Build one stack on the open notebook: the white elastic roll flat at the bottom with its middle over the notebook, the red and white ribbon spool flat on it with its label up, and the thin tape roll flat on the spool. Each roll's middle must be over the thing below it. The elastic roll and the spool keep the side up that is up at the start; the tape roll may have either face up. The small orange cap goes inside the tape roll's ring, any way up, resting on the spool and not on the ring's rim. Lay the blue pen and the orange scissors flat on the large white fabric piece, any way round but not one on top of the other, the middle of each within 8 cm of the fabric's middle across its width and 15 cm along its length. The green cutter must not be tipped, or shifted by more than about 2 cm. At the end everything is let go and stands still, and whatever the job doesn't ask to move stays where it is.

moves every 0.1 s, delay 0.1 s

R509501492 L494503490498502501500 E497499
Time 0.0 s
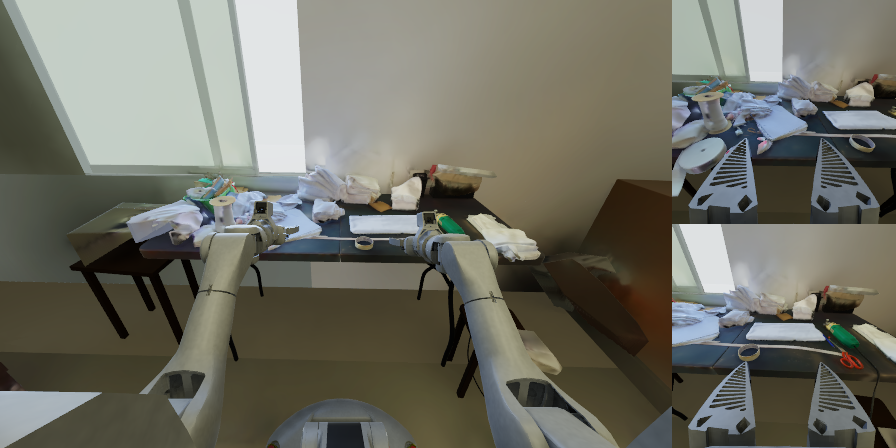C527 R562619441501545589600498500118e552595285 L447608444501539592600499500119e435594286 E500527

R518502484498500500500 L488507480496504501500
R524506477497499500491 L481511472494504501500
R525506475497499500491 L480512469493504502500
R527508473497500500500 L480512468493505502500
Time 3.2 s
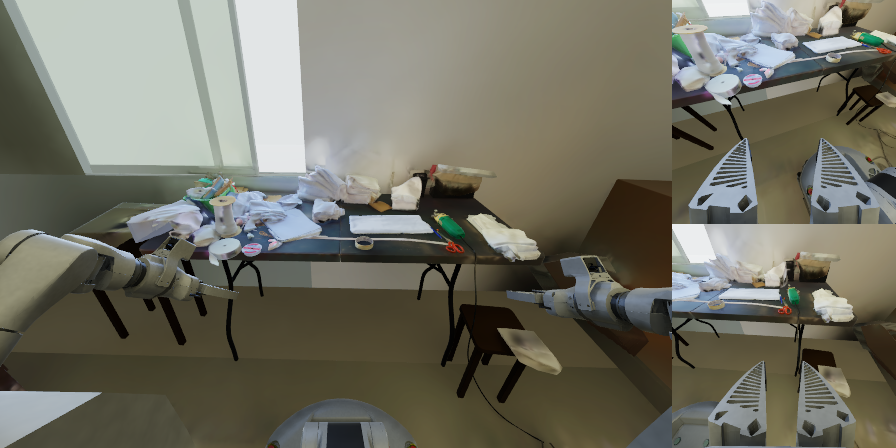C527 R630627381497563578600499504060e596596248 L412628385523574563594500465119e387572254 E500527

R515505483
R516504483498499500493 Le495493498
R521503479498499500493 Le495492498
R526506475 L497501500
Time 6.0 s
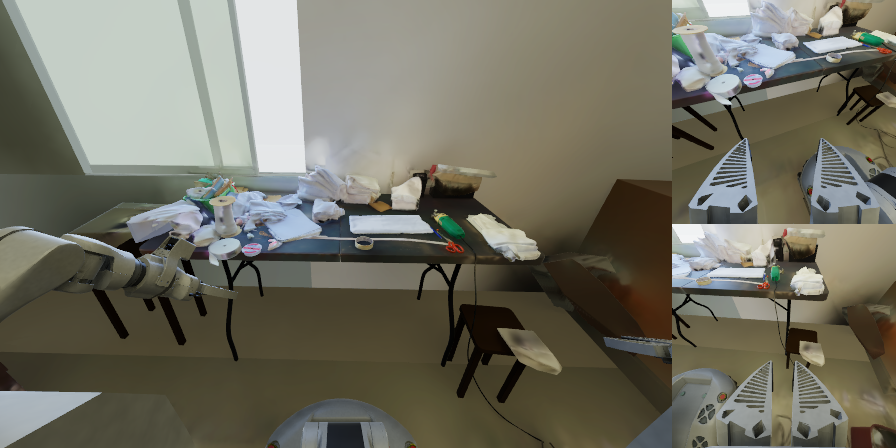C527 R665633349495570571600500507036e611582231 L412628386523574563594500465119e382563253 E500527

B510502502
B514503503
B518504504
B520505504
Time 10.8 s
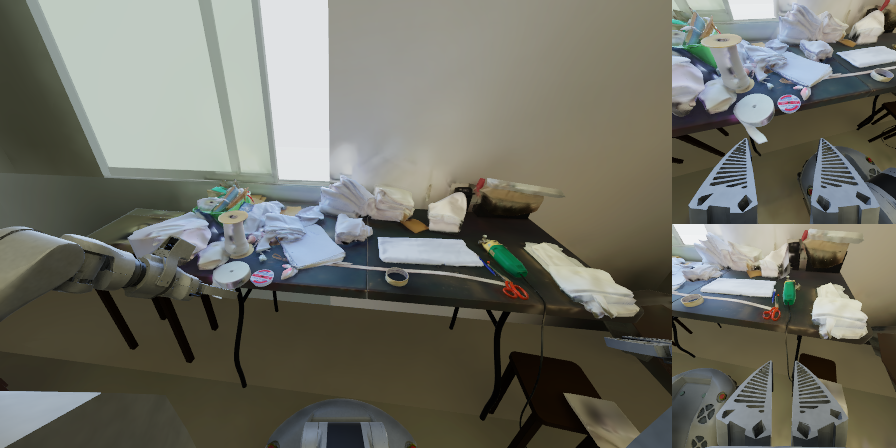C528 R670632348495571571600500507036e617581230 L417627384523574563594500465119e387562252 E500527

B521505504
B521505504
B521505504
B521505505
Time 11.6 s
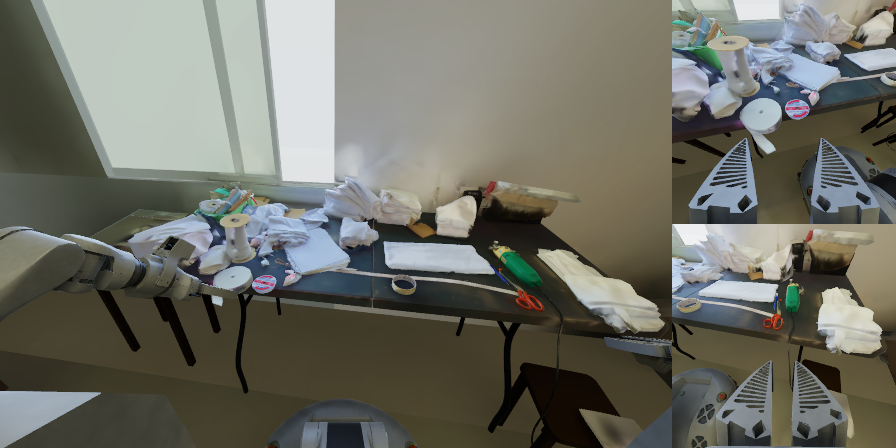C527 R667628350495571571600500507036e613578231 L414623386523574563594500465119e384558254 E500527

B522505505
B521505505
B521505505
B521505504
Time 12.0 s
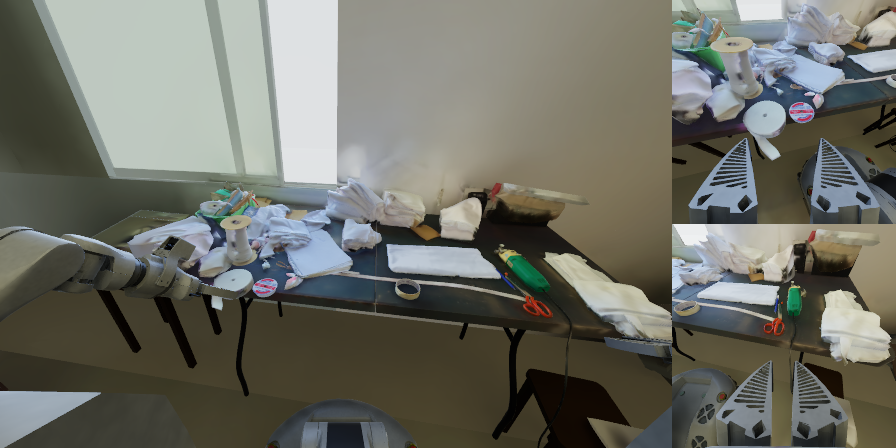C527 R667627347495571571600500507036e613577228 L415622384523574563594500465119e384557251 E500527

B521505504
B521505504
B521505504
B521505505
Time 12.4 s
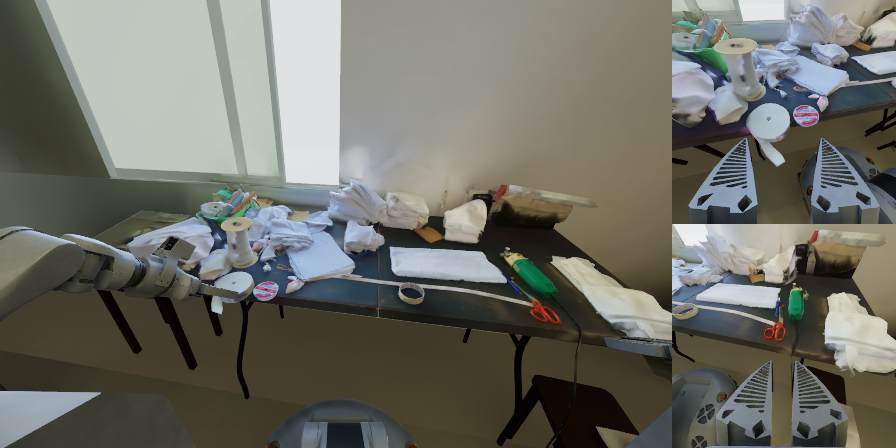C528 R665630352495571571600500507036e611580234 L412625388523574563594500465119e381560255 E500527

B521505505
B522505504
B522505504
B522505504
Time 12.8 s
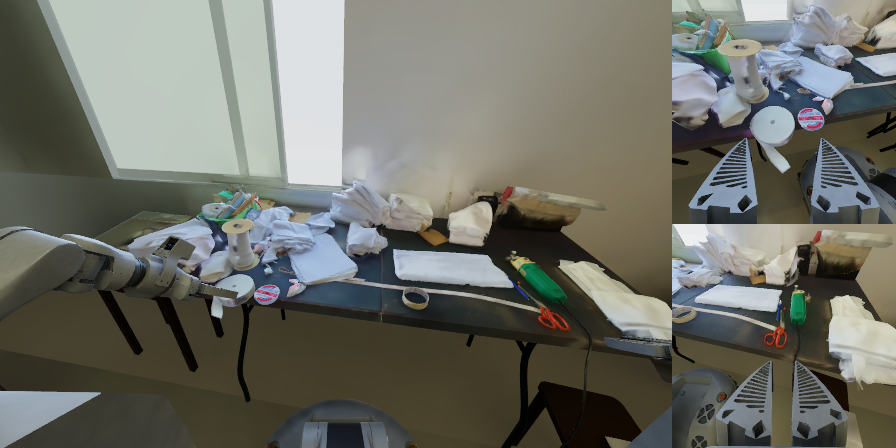C528 R671630347495571571600500507036e616579229 L418625385524574563593500464119e387560252 E500527

B522505504
B516504503
B511503502
B507502501
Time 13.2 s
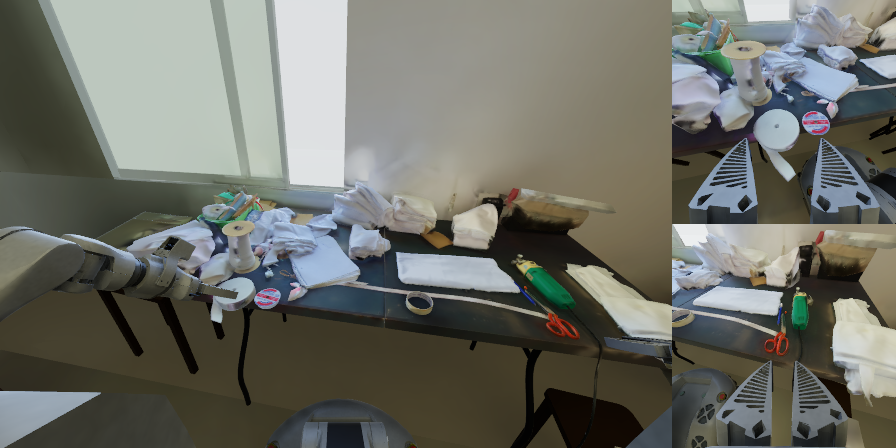C527 R667630347496571571600500506036e613580229 L415625385524574563593500464119e383560253 E500527

hold
hold
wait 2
L496510504
L492520508
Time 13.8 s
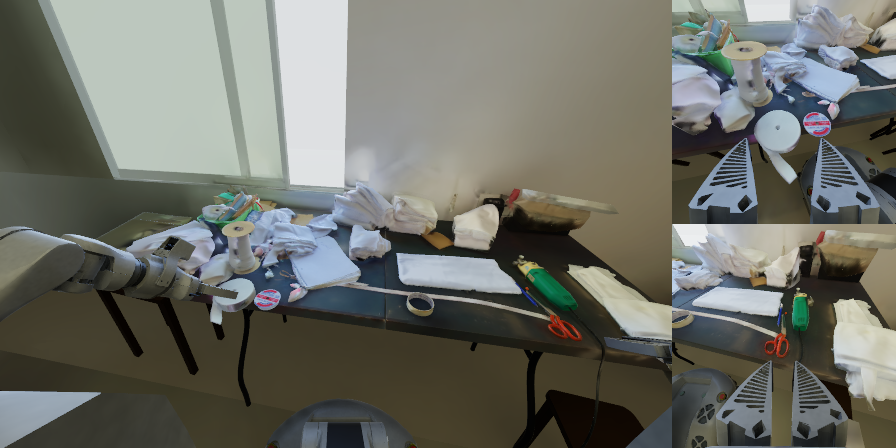C528 R664631346495571571600500507036e610580228 L411627384524574563593500465119e380561251 E500527

L493524514501499501500
L496524518
L500518518
L501513518
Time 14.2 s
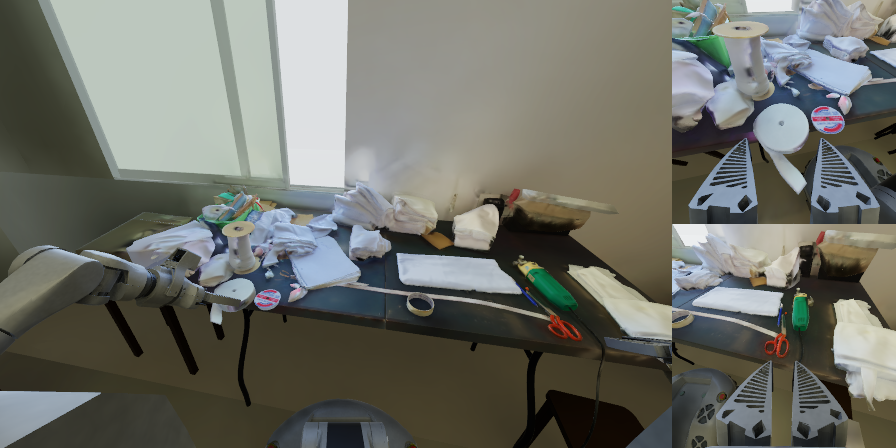C528 R664631346495571571600500507036e610580228 L410637388523575562594501465119e381562255 E500527

L503509517
L503508516
L502503514
L502499512
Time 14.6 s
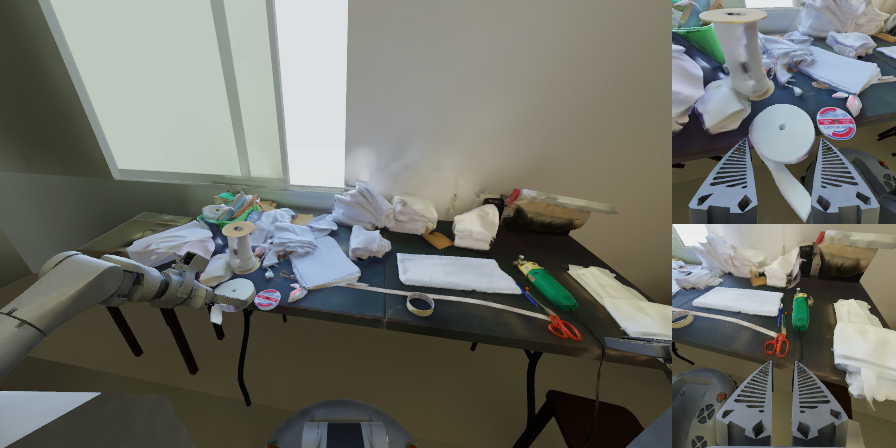C528 R664631346495571571600500507036e610580228 L411643393523574563594501465119e383564260 E500527

L501497511
L501498510
L500498506500500500495
L500498503500500500495
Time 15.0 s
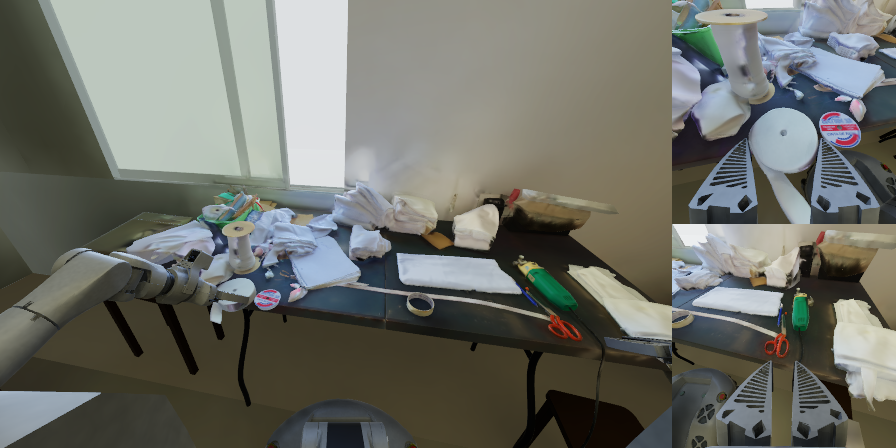C528 R664631346495571571600500507036e610580228 L412643397523574563594501465118e384565263 E500527

L500499501500500500490
L499500500500500501490
L499500500500500501490
L499500500500500500495
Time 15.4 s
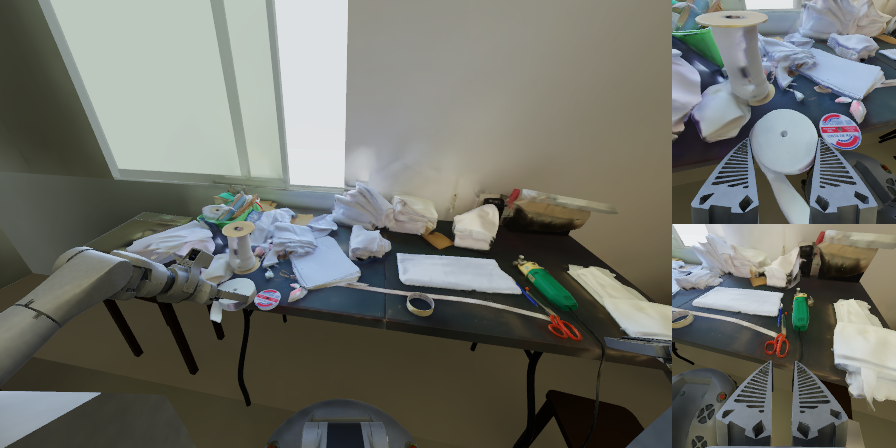C528 R664631346495571571600500507036e610580228 L412642397523574563594501465113e384565263 E500527

L500500500500500500495
L500499501500500500495
L500499501500500500505
L500492500
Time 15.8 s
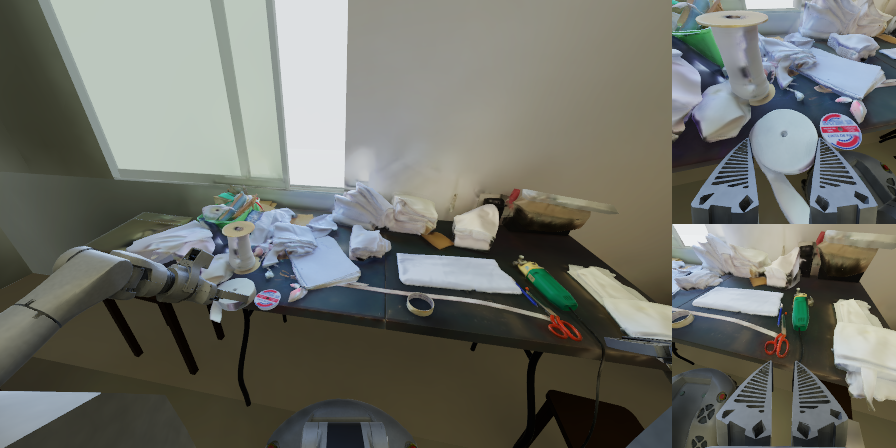C528 R664631346495571571600500507036e610580228 L412642397523574563594501465113e384564263 E500527

L500485500
L501475501
L502470501
L501473501
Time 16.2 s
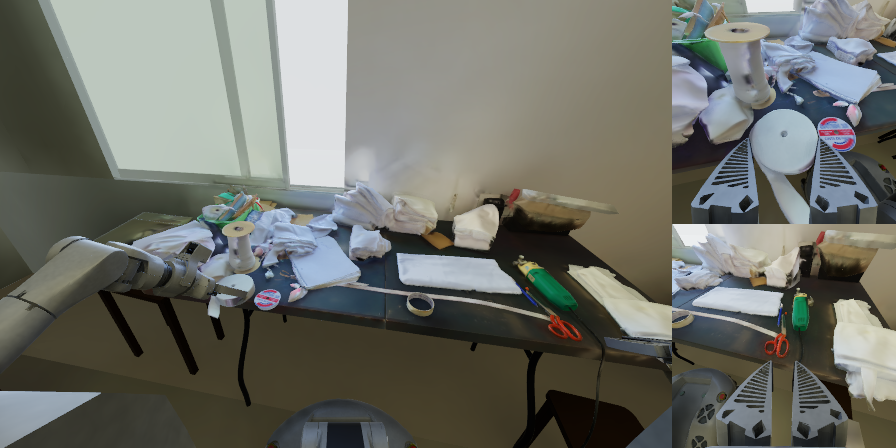C528 R664631346495571571600500507036e610580228 L412636397523575563594501465113e383563263 E500527

L501477501
L501486501e496490501
L501494501e496492500
L500498501
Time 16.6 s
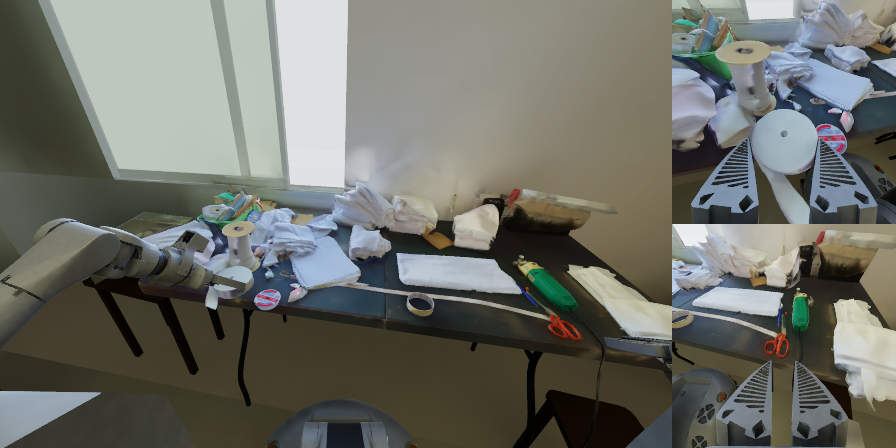C528 R664631346495571571600500507036e610580228 L412629397523575563594501465113e382560264 E500527

L501498501
L502499501
hold
hold
hold
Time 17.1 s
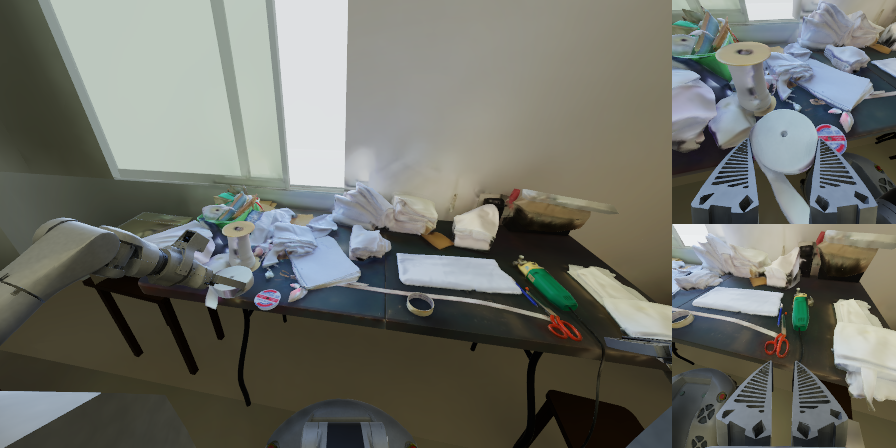C528 R664631346495571571600500507036e610580228 L412629397523574563594501465113e381559264 E500527

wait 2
L511500506
L522500511
L531498515500501500500
L535496517
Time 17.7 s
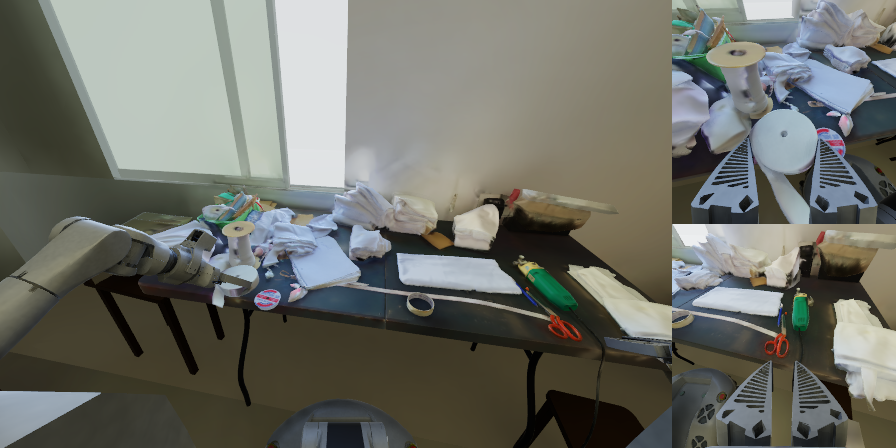C528 R664631346495571571600500507036e610580228 L417630400523575563594501465113e383561268 E500527

L532495517501502500500e508502521
L531495517e508499521
L529495519
L531495518501501499500
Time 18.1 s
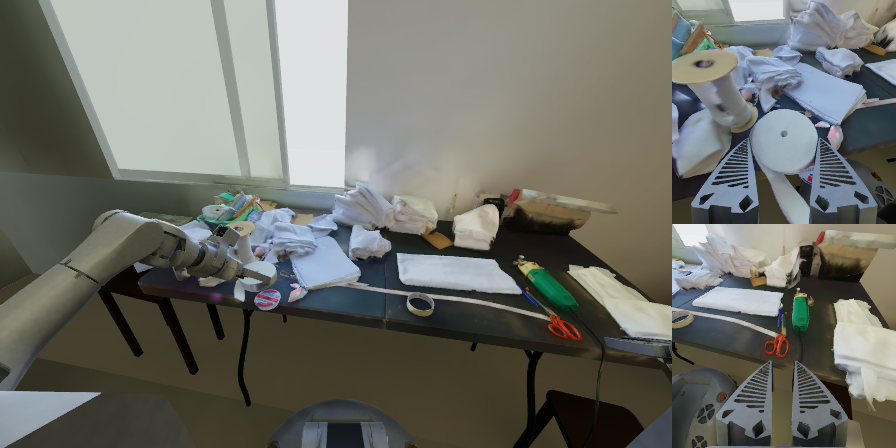C528 R664631346495571571600500507036e610580228 L430630406524575562593502463113e387563276 E500527

L533497516500502499500
L531498517
L531497517500501500500
L532497517e512494523
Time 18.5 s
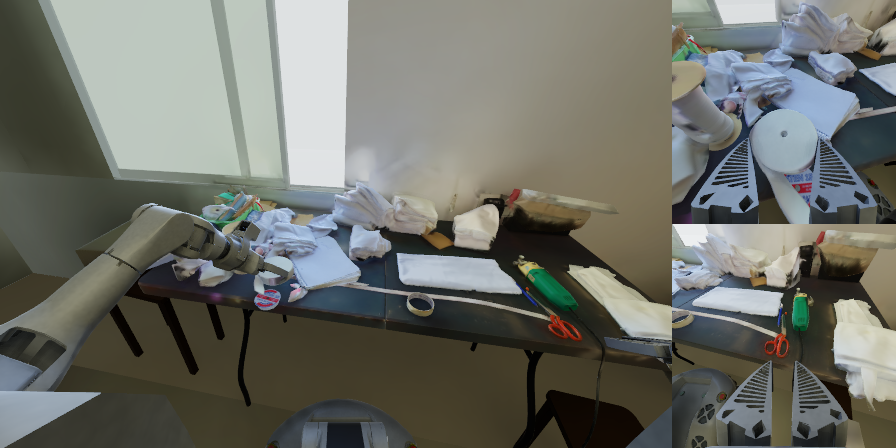C528 R664631346495571571600500507036e610580228 L444630412525574562592501461113e394565285 E500527

L532497517501501500500e512492523
L528493519502501500500
L531494518
L533496518500502500500
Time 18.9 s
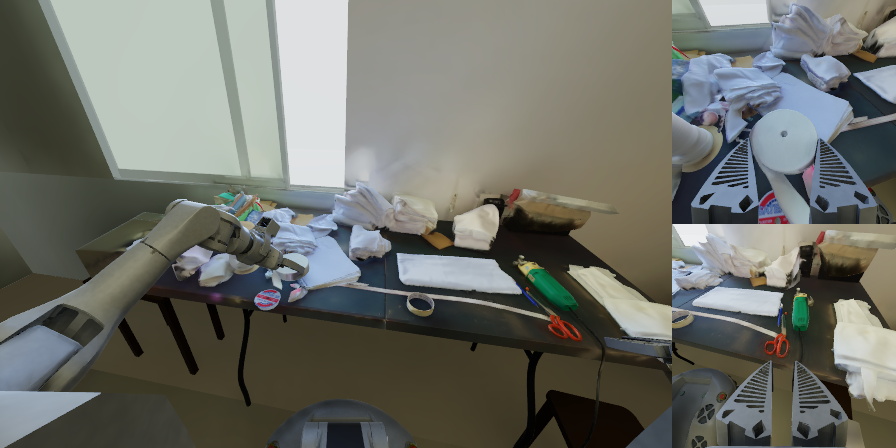C528 R664631346495571571600500507036e610580228 L456630419526574562592501460113e399564294 E500527

L531497515
L530496516
L532498517501501500500e518490521
L529498515e514488519
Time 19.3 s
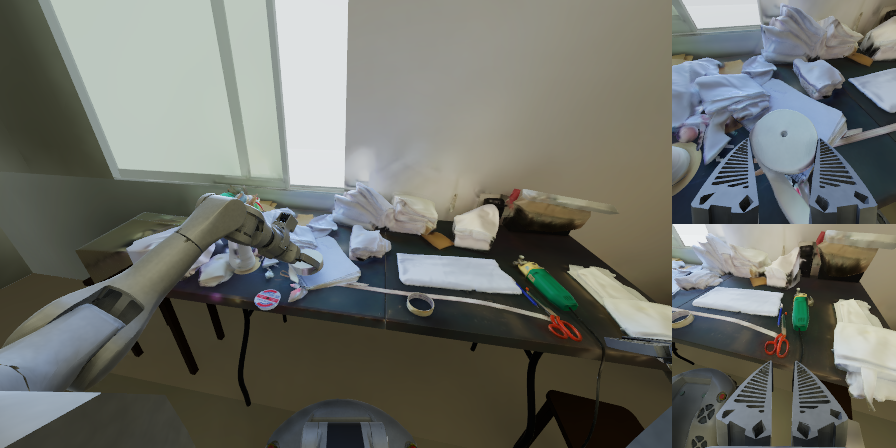C528 R664631346495571571600500507036e610580228 L469630424527575561591501458113e407563302 E500527

L520499515
L517505511501501500500
L515509508
L508504506
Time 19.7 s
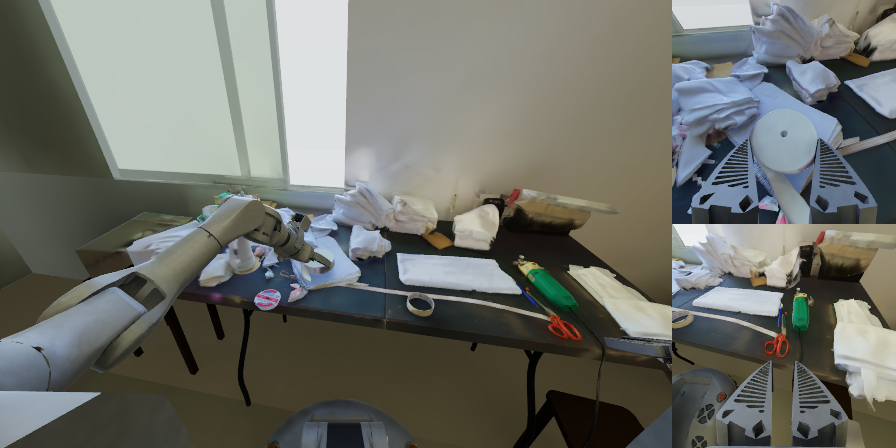C528 R664631346495571571600500507036e610580228 L477632429528574561590501457113e412560308 E500527

L504505503
L501508501
L501510500
L500509499
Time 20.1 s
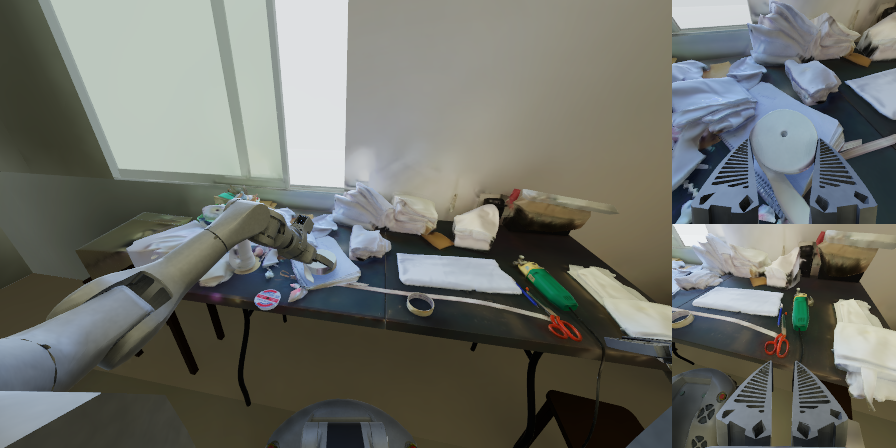C528 R664631346495571571600500507036e610580228 L479634430528574561590501457113e414560309 E500527

L500508499e499497501
L500506500e499496502
L497503503
L499504502
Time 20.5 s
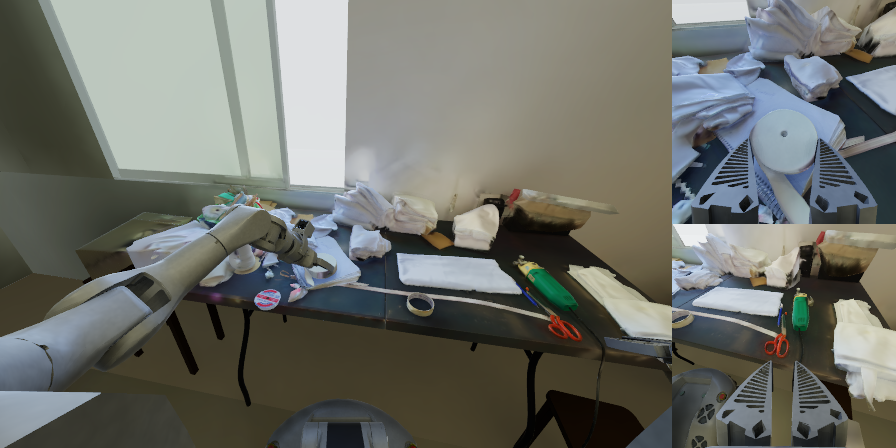C528 R664631346495571571600500507036e610580228 L479638430528574561590501457113e414560309 E500527

L500505500
L500503500500500500514
L500502499500500500508
L500501499500501500506
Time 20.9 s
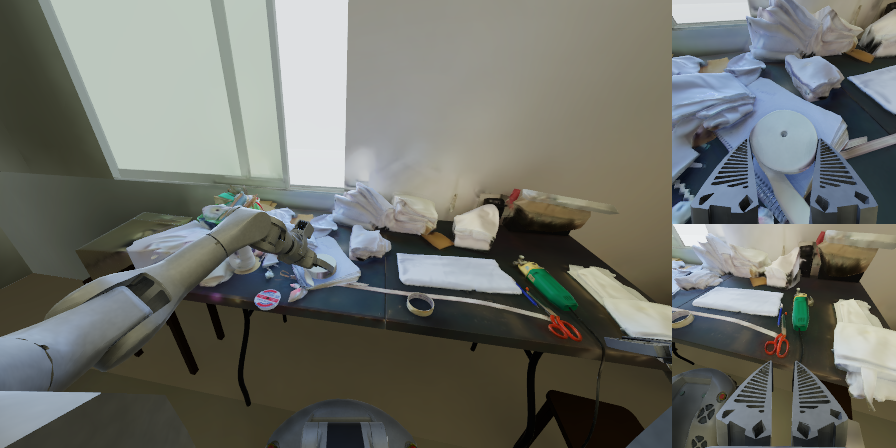C528 R664631346495571571600500507036e610580228 L479639430528574561590501457116e414560309 E500527

hold
hold
hold
hold
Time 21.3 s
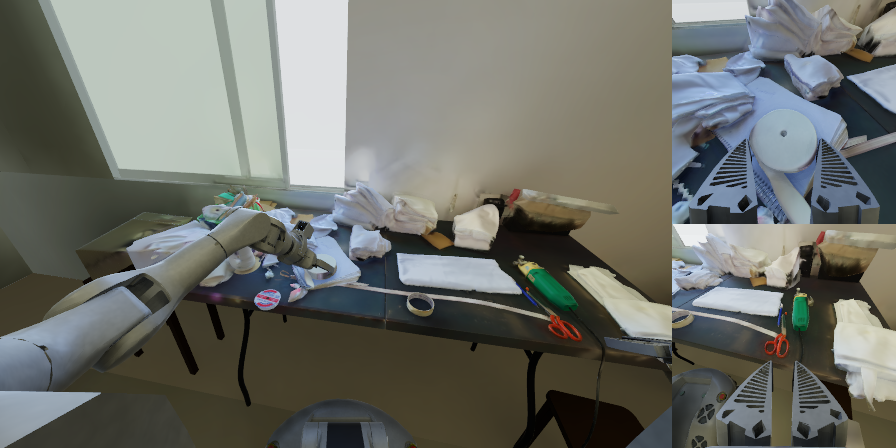C528 R664631346495571571600500507036e610580228 L479639430529574561590501456119e413560308 E500527

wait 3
L498491495
L495483489
L487479481499500500496
L481478476
L475487474499500501486
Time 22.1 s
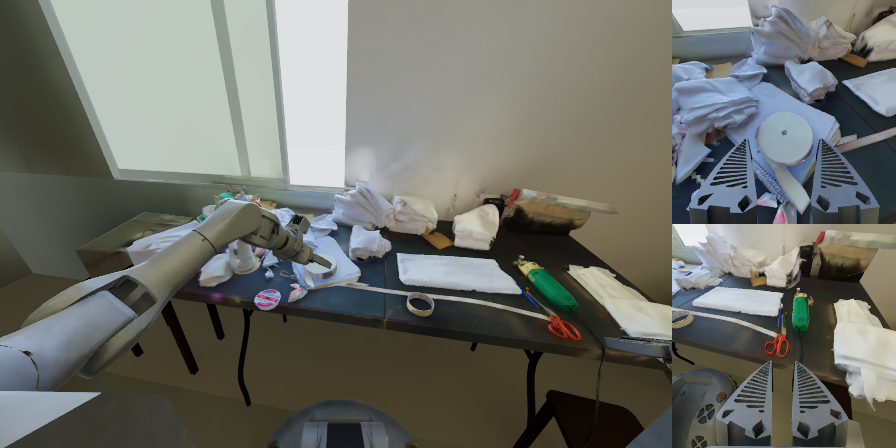C528 R664631346495571571600500507036e610580228 L476630426529573561590501456117e408560305 E500527

L472499472499500501489
L471505471e470495475
L480505479e477491483
L476502483500501501495
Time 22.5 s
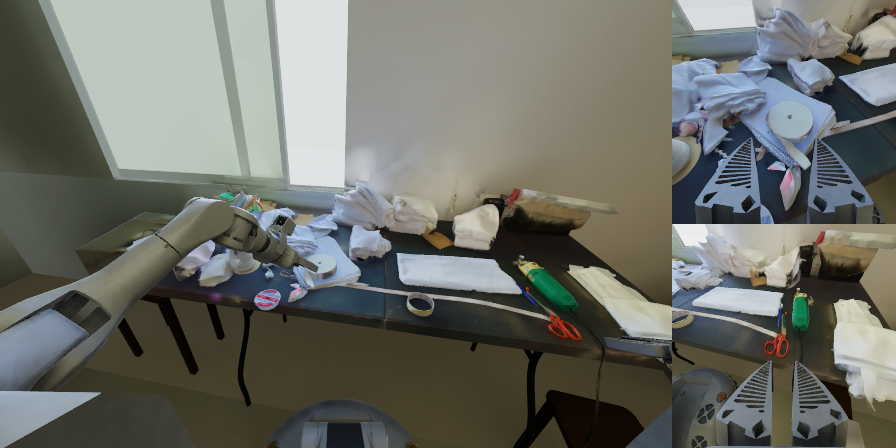C528 R664631346495571571600500507036e610580228 L466628416529574561590501456103e398560296 E500527

L475501478500503500495
L471503474499503500500
L480504481
L480505481500503500500
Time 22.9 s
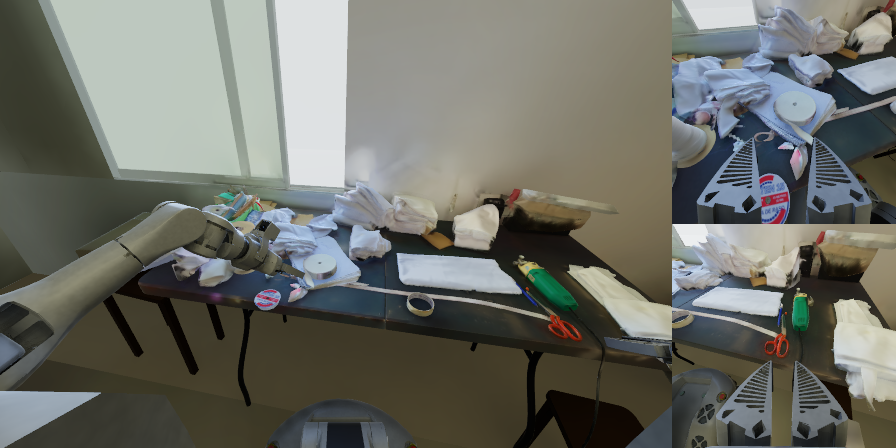C528 R664631346495571571600500507036e610580228 L457628408530574560588502453098e389555288 E500527

L478504476500505499500
L470506474500505501500
L478505482499504501500
L479505482499504501500
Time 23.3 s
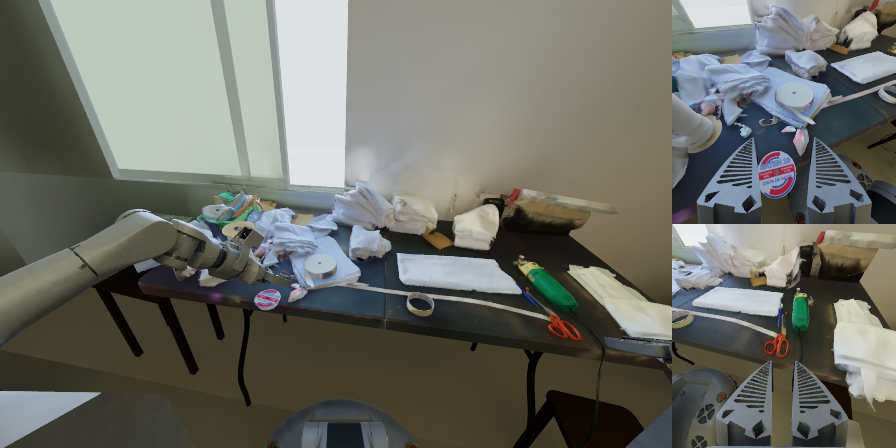C528 R664631346495571571600500507036e610580228 L449629400535574558585501447098e382549279 E500527

L478504481500504500500
L478505480500504501500
L482506482500504501500
L487503488
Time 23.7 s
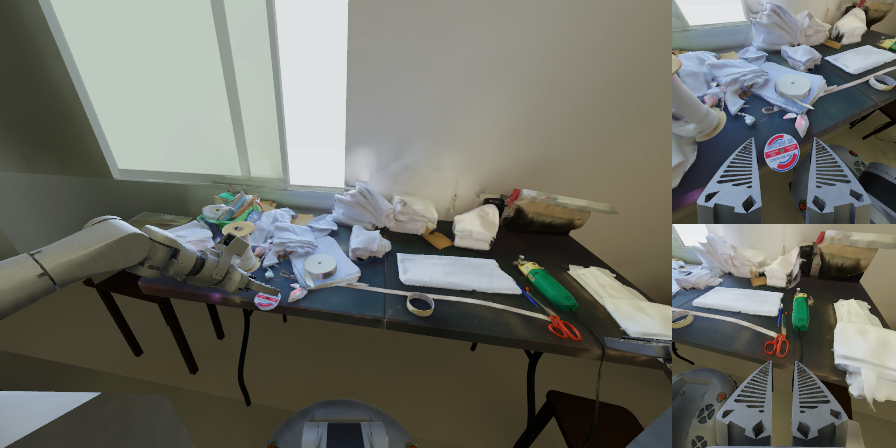C528 R664631346495571571600500507036e610580228 L441630393538574555582501442098e378543272 E500527

L489503490500502500500
L492502491
L491502493499501500500e499505491
L493502494e500509492
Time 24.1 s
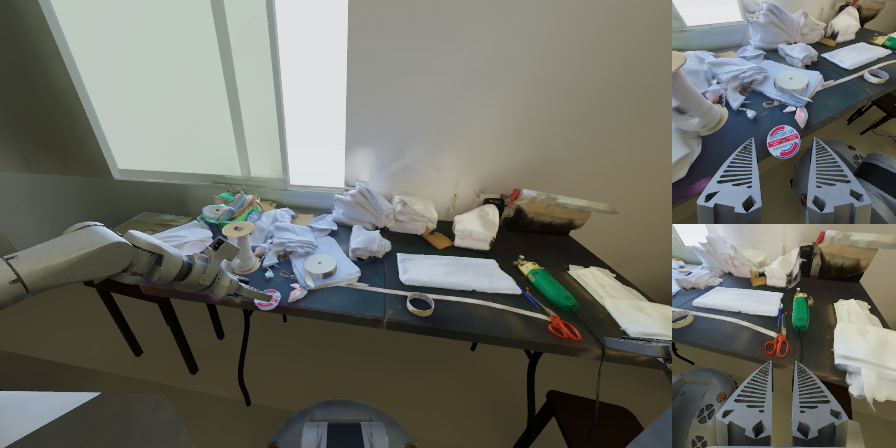C528 R664631346495571571600500507036e610580228 L437630390540573555580502440098e377539268 E500527

L496510489498501500500
L495507491
L494502495
L494501495500501500500e500507493
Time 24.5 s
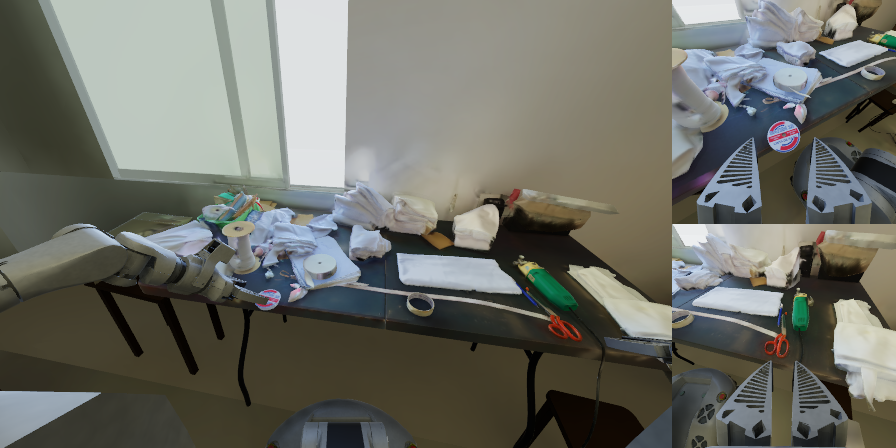C528 R664631346495571571600500507036e610580228 L435631387540574554579501438098e376540266 E500527

L498501496e500509495
L500508494
L499505497
L498503499
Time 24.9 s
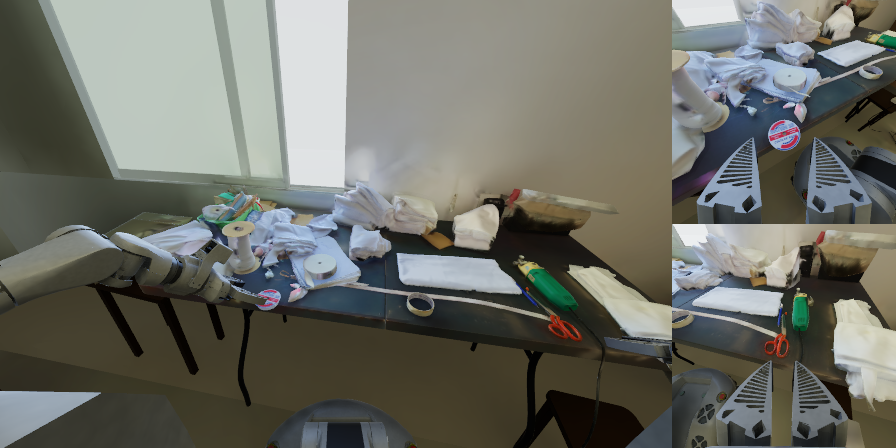C528 R664631346495571571600500507036e610580228 L435631386541574553578502437098e376541264 E500527

L499502499
L499502499
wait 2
L503509504
L507517509
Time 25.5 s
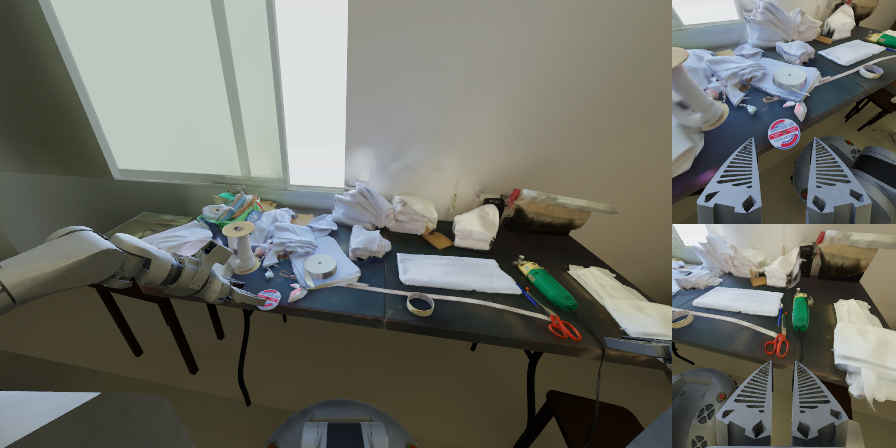C528 R664631346495571571600500507036e610580228 L435633386541574553578501438098e377543265 E500527

L511519515
L514519519
L514515517e511523514
L512510515
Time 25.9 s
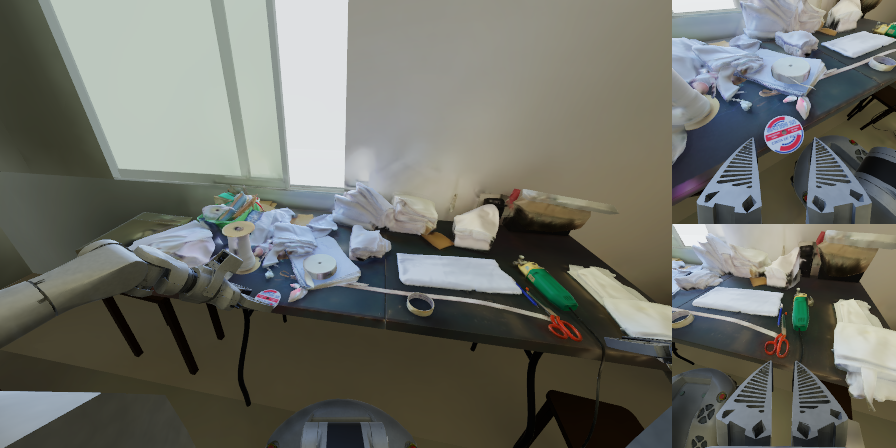C528 R664631346495571571600500507036e610580228 L438642391540575553578501438098e380550270 E500527

L509509509
L506506507
L504501506500500499495
L503498503500500499495
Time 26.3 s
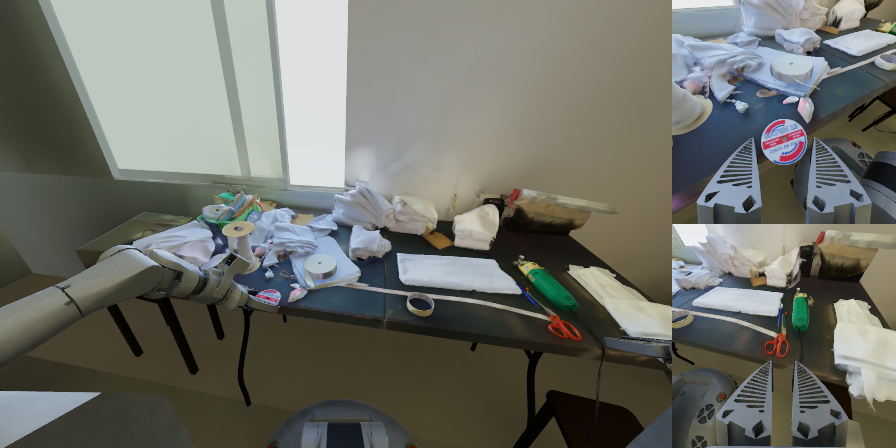C528 R664631346495571571600500507036e610580228 L441646394541575553578501438097e382555273 E500527

L501498502501500500491
L500499501501500500491
L501498501500500500491
L501497501500500500491
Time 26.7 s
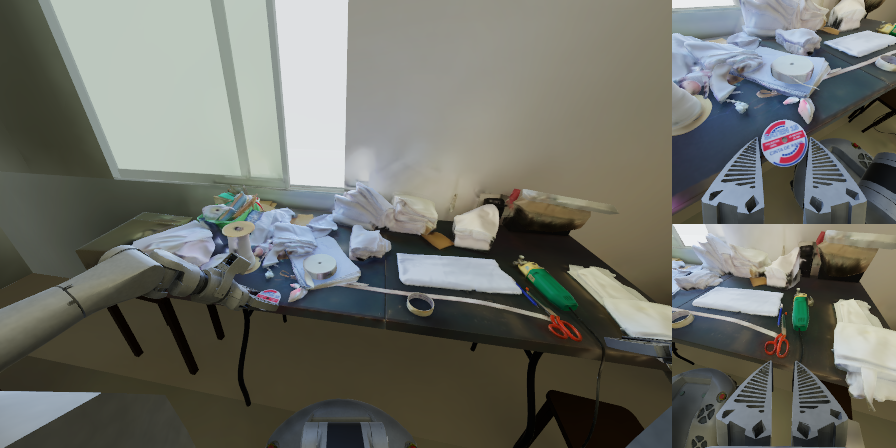C528 R664631346495571571600500507036e610580228 L441646394541574553579501438083e382555273 E500527

L501498500500500500491
L501500500500500500491
L500500500500500500495
L500500500500500500495
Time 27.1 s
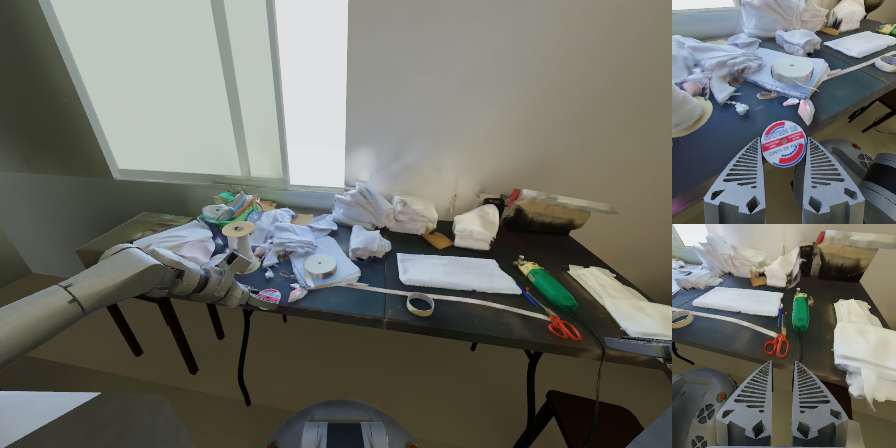C528 R664631346495571571600500507036e610580228 L441645394541574553579501438079e382555274 E500527

L500493500500500500495
L500485500500500500506
L500477500
L500472501
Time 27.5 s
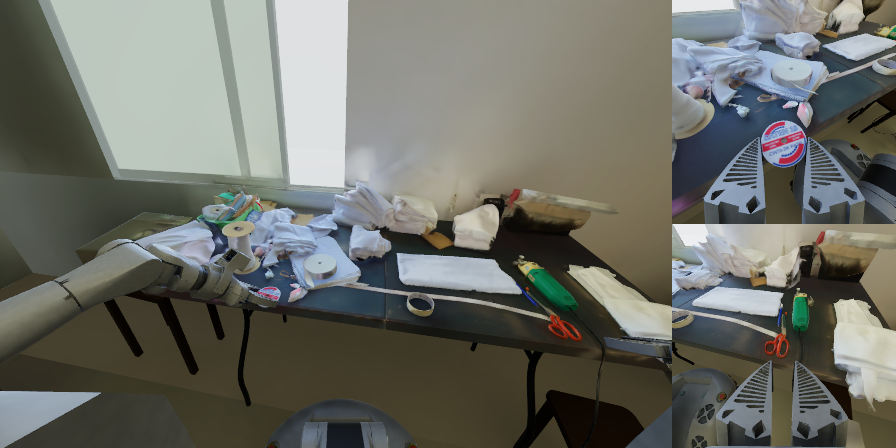C528 R664631346495571571600500507036e610580228 L441642394541574553579500438079e382554273 E500527

L499475501
L499479501
L499488500
L499495500
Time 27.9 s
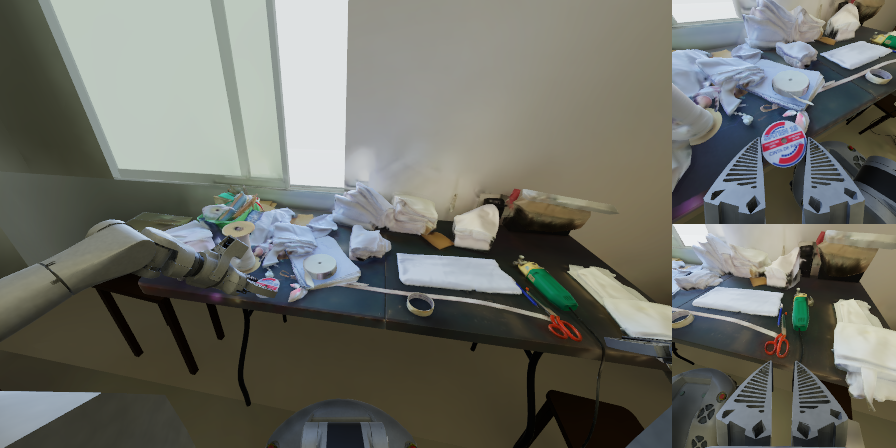C528 R664631346495571571600500507036e610580228 L441633394541574553579501438079e380550273 E500527

hold
hold
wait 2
L509494510
L518488519
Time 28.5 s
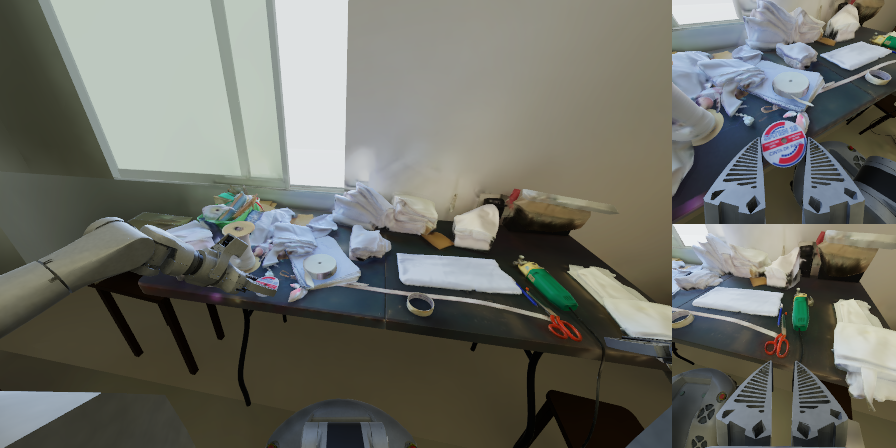C528 R664631346495571571600500507036e610580228 L442632395541575553578500438079e381550274 E500527

L523484527
L524486530
L522488526
L522491526
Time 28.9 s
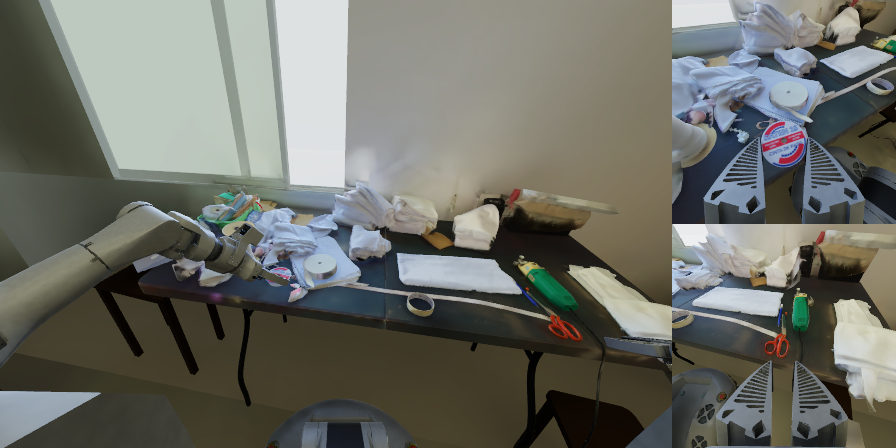C528 R664631346495571571600500507036e610580228 L451628403541575552578500438079e386553284 E500527

L524496528
L518496521
L518495521
L520499525
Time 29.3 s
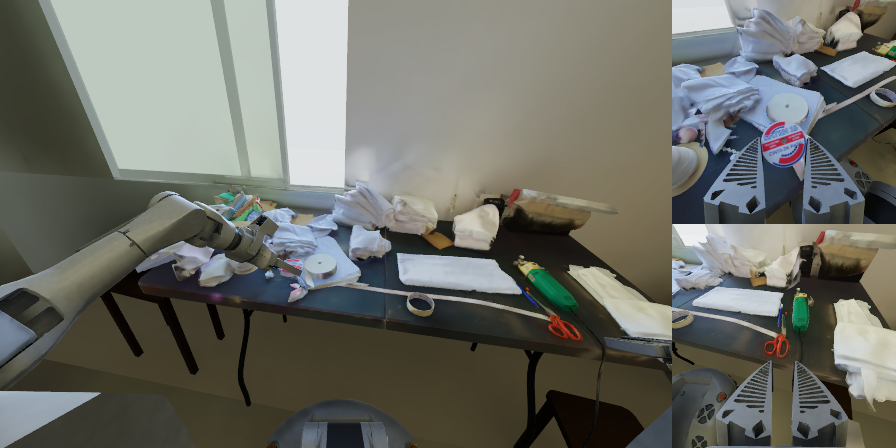C528 R664631346495571571600500507036e610580228 L459627412541574553578500438079e392554293 E500527

L518498520
L519496521
L522499524
L518497520
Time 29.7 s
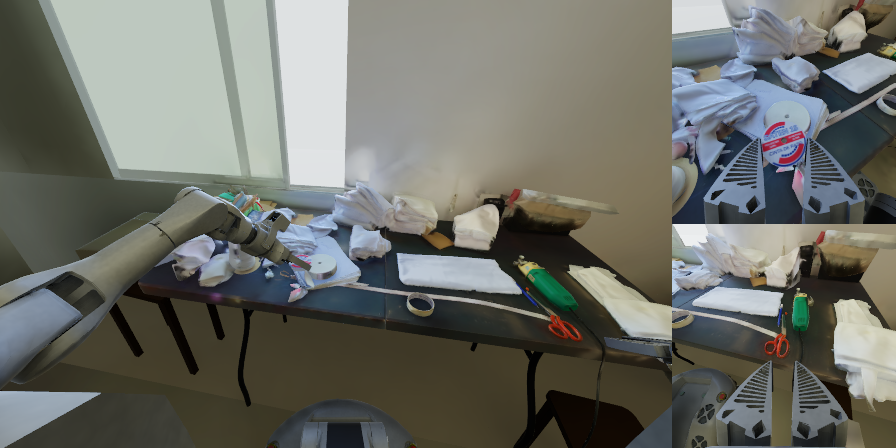C528 R664631346495571571600500507036e610580228 L466628420541575552579500438079e399554301 E500527

L520495522
L523498525
L520496520
L517498518
